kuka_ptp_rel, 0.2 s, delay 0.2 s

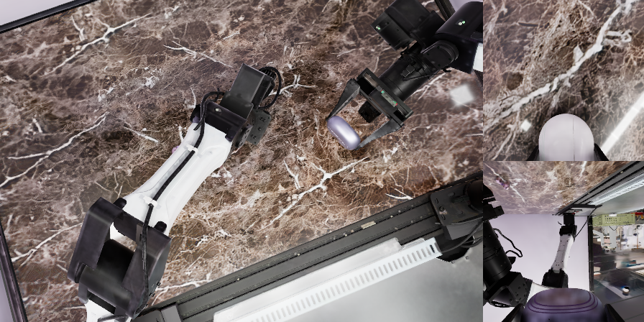R joints 28 93 63 -52 -69 101, 209 -135 186, -33 88 -36, -94 -34 4, 64. L joints -51 132 99 -33 -1 1, 340 -16 18, 26 -32 -91, -78 -62 -1, 40. Camera 126 91 766, 17 -7 -98, -37 -93 0

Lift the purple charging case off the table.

R: PTP_REL {A1 -0.03, A2 -0.01, A3 0.06, A4 -0.10, A5 0.03, A6 -0.13}
R: GRIP(60.1)
L: GRIP(35.7)
